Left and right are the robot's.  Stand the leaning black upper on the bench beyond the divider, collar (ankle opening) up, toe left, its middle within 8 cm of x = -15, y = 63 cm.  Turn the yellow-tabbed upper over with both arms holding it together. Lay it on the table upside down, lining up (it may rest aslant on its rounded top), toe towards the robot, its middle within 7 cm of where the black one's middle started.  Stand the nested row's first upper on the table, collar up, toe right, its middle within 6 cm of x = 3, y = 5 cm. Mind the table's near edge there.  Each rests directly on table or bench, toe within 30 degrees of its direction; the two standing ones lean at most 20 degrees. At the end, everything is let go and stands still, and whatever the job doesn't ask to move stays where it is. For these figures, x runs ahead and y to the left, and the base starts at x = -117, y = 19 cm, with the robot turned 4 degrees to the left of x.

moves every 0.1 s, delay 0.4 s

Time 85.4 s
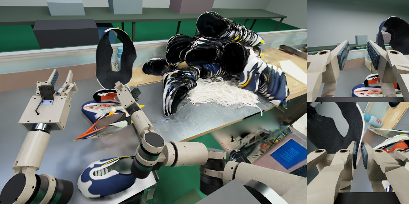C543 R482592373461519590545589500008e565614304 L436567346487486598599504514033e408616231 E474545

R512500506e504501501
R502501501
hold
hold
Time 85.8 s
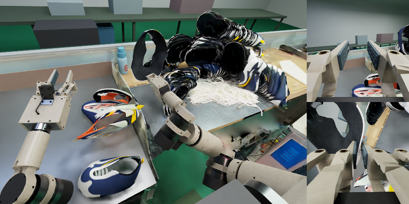C543 R507593387470529591540590485008e573617307 L436567346487486598599504513033e408616232 E474545

hold
R502509499499499496493e501501500
R507530496496497487493e507504498
R513553491494495477493e513508495
R518565486492492471493e517511493
R521566482491491471493e518511492
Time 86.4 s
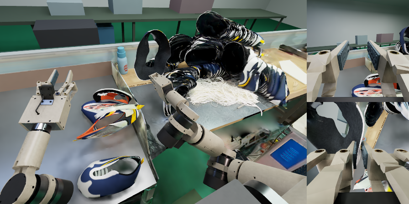C543 R508594387470530590543589484008e575618307 L436567346487486598599504514033e408616232 E474545

R520555483493492476493e517509493
R513535488495494486493e512506495
R505513495498498495493e505503497
R501502500
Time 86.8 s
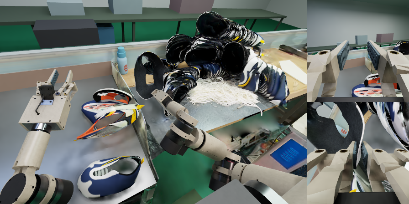C543 R516624380478553582579558483008e580622305 L436567346487486598599504514033e408616232 E474545

hold
hold
hold
R498509502496500498493e495497503
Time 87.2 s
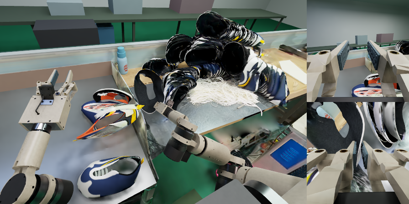C543 R518630378481558579585551484008e583623303 L436567346487486598599504514033e408616232 E474545

R494527504486501494493e481488510
R490535500478501493493e471481515
R490524496482500495493e477484511
R495507498494499498493e491493504
hold
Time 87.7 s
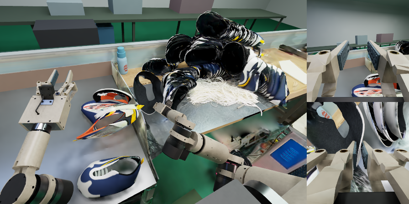C543 R517638378485570569587542476008e579620306 L436567346487486598599504513033e408616231 E474545

hold
hold
hold
R500503500498500500493e497498502
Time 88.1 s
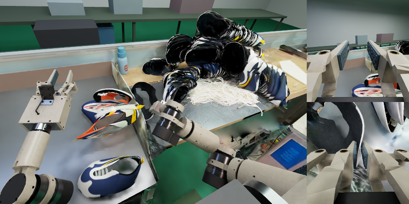C543 R515642378487578562589537473008e573617308 L436567346487486598599504514033e408616232 E474545

R498508499494500498493e493494504
R497508499494500498493e491492505
R499502500e497496503
hold
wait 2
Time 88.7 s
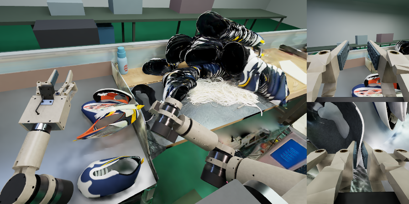C543 R514645377489582557590533470008e572615309 L436567346487486598599504514033e408616231 E474545

hold
R500500500500500500523
R500500500500500500523
R500500500500500500518
hold
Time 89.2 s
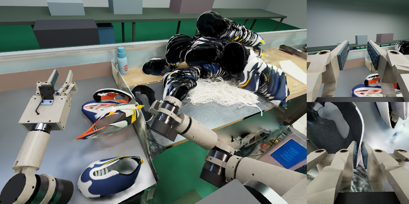C543 R514645377489582556590533470010e572615310 L436567346487486598599504514033e408616231 E474545

hold
hold
hold
R501493495
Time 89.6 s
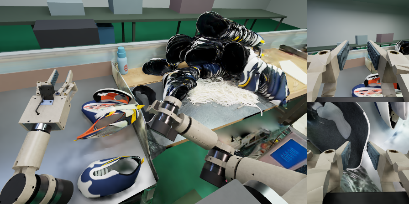C543 R514645377489582556590533470030e571615310 L436567346487486598599504514033e408616231 E474545

R502486490
R501484489
R501484489
R501484490
R501484490
R509482487500500500496
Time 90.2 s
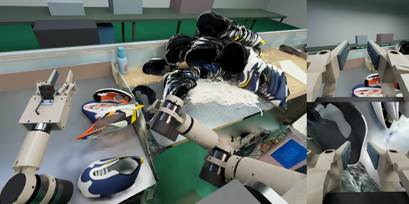C543 R515640374489582556590533470030e570614310 L436567346487486598599504514033e408616231 E474545

R516481484
R517480484500500500492
R518480484500500500494
R518480484500500500491
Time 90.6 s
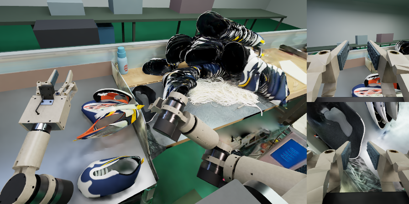C543 R519631368489582556590533470028e568613310 L436567346487486598599504514033e408616231 E474545

R518480484500500500494
R509489491
R501498499e497502496
hold
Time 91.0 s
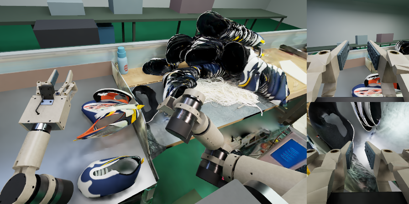C543 R526623361490582556590532469020e567612310 L436567346487486598599504514033e408616231 E474545

hold
hold
hold
R503501504502501500500e503502500
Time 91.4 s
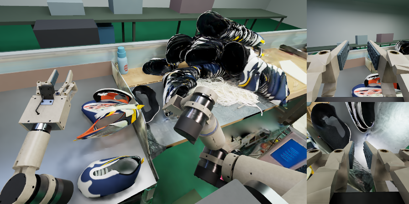C543 R529620359489582556590533470016e566612310 L436567346487486598599504514033e408616231 E474545

R510503515507504499500e513507500
R519504528513507496500e524512501
R527505536519507493500e534516500
R530504537524505490500e544519496
R527503532526500487500e550518494
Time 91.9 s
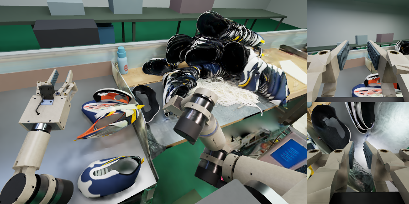C543 R530621362491579561589534469016e570614309 L436567346487486598599504514033e408616231 E474545

R518503522526494485500e554516491
R507508509525488483500e554512488
R497515495521483482500e553508486
R490522482515481483500e547504486
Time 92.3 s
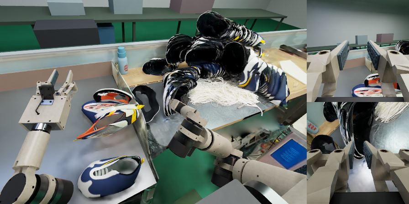C543 R542621379504547588593531479016e590621307 L436567346487486598599504514033e408616231 E474545

R487527475511481485500e539500487
R489526476507485488500e529499490
R494517484503491493500e516499494
R498506494501497498500e506499498
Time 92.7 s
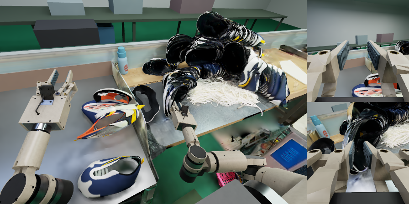C543 R540626377490521597599511508016e609624303 L436568346487486598599504514033e408616232 E474545

hold
hold
hold
hold
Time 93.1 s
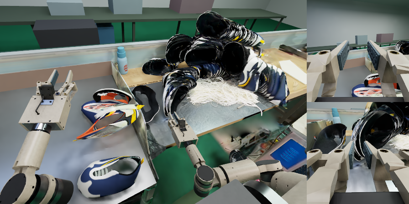C543 R537634370478516596597499523016e618624300 L436568346487486598599504514033e408616231 E474545

R497502511501499500500e501497505
R494506532501498500500e501491515
R496505536e501490516
R500501518e500496507
R501500504
hold
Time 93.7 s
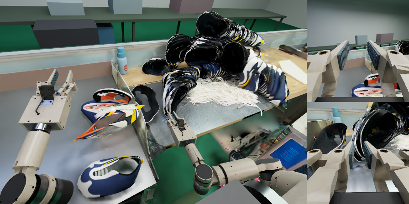C543 R535636376476516596597499525016e618623302 L436568346487486598599504514033e408616231 E474545

hold
hold
R500500500501500500484
R500500500501500500484
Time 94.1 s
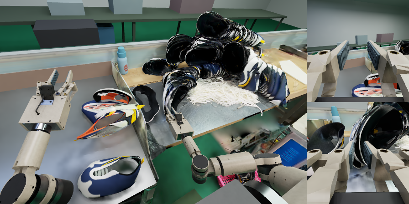C543 R535636381476515596597499525016e618621305 L436568346487486598599504514033e408616231 E474545

R501500500500500499492
R501500500500500499493
R500500500500500500493
hold
hold
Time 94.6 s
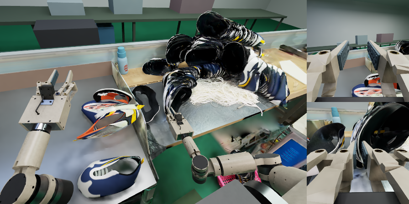C543 R535636381475515596597499525008e618621305 L436568346487486598599504514033e408616231 E474545

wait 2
R501500500
R502500499
R502499498
R502499498
R502500499
R502500499
R502499498
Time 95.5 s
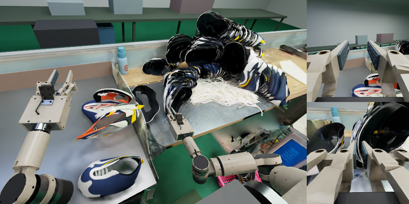C543 R535636381476515596597499525008e619621305 L436568346487486598599504514033e408616231 E474545

R501499498
R501499498
R502499498
R502500499
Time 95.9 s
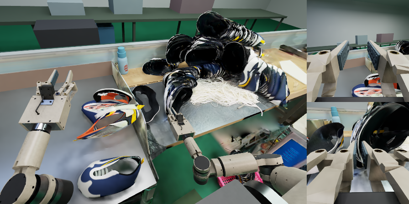C543 R536636380476515596597499525008e620621304 L436568346487486598599504514033e408616231 E474545

R501500499
R501499498
R502499498
R502500498
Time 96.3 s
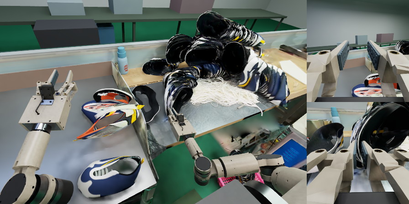C543 R537636379476515596597499525008e620621304 L436568346487486598599504514033e408616231 E474545

R502499498
R501499499
hold
hold
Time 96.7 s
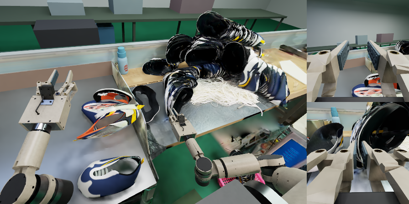C543 R538636379476515596597498525008e621621304 L436568346487486598599504514033e408616231 E474545

hold
R504499496
R508498492
R508498492
R509499491
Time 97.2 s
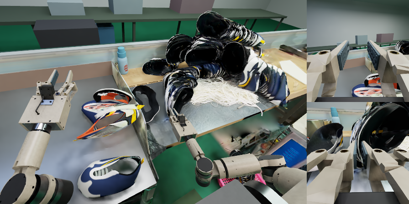C543 R538635378476515596597499525007e622621303 L436568346487486598599504514033e408616231 E474545

R510499491
R509499492
R509499491
R509498491
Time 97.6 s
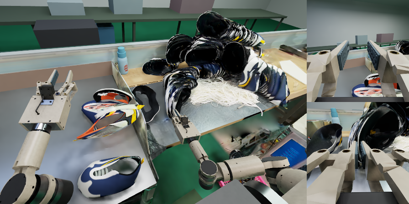C543 R542634375476515596597498525004e625621302 L436568346487486598599504514033e408616231 E474545

R509498491500501500497
R510499491
R507500493
R507499493500501500497
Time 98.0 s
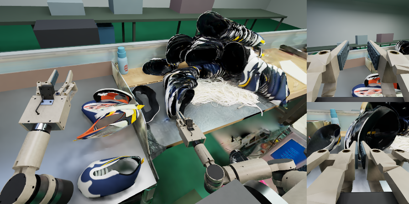C543 R546633371476515596597498525004e629621299 L436568346487486598599504514033e408616231 E474545

R509498491
R510498491500501500497
R510498491
R506499493
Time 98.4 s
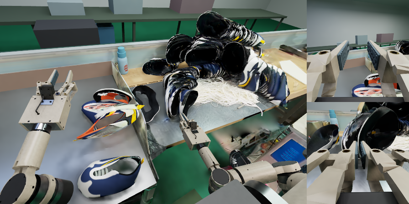C543 R550633368477514596597498523004e632620297 L436568346487486598599504514033e408616231 E474545

R508495492501501500497
R513490489503502501497e507502487
R510485491506501502497e506502488
R506482494508501502497
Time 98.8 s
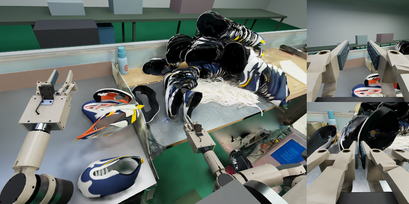C543 R553632364478514597597498522004e634620294 L436568346487486598599504514033e408616231 E474545

R503479497509501503497
R500476499510500503497
R500475500510500503497
R500475500510500503497
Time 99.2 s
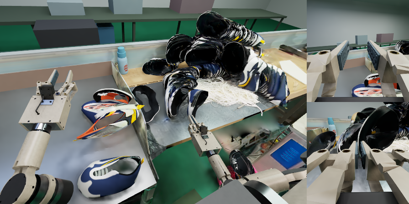C543 R558623360480503598598499520004e636620292 L436568346487486598599504513033e408616231 E474545

R500486500506500501497
R500498500
hold
hold
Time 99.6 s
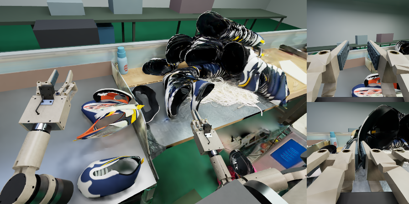C543 R558613360481488597598500520004e636620292 L436568346487486598599504514033e408616231 E474545

hold
L500501501e500500500
L500502501499501504500e500502498
L500503501499501507500e499504496
L500505502499502509500e499505495
L499506502498503513500e498506493
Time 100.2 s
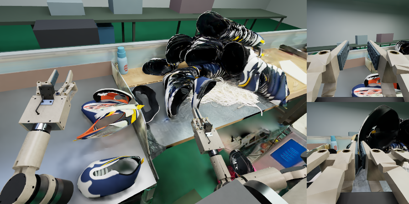C543 R558613360481487597598500520004e636620293 L436568346487486598599504513033e408617231 E474545

L498507502498502514500e498507492
L498506501499502515500e498507491
L498505500500503517500e497508490
L497504499501503518500e497509489
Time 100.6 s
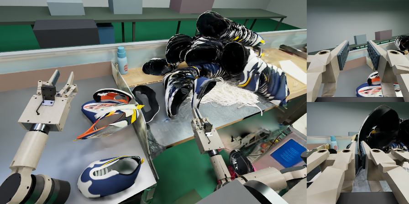C543 R558613360481487597598500520004e636620293 L436570347494486599597523509033e408619228 E474545

L495503498502502518500e498509488
L494503497503502517500e498508488
L494502496503502517500e498508488
L494500495504501516500e498507489
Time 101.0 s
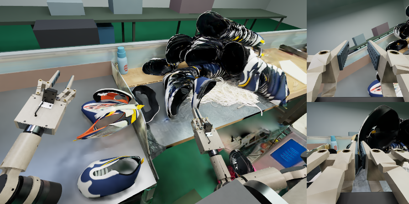C543 R558613360481487597598500520004e636620293 L435571347501485599589545506033e407622225 E474545

L494499494505500514500e498506490
L493499495504500512500e499505491
L494499496503500510500e499504493
L496499497502499507500e499503495
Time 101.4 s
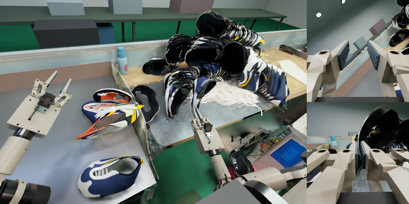C543 R558613360481487597598500520004e636620293 L433571345508481598574567507033e406625220 E474545

L498500498501499504500e500502497
Le500501498
hold
hold
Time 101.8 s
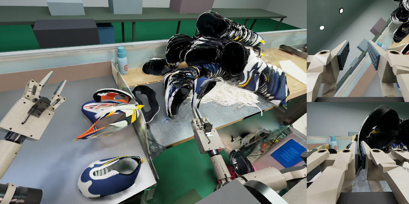C543 R558613360481487597598500520004e636620293 L431570343511477597562578511033e405627217 E474545

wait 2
L500500500501500501500e499500499
L500502500501500504500e499501498
L499504499502500509500e500502496
L499505498504500513500e500504493
L498507498504499516500e500504492
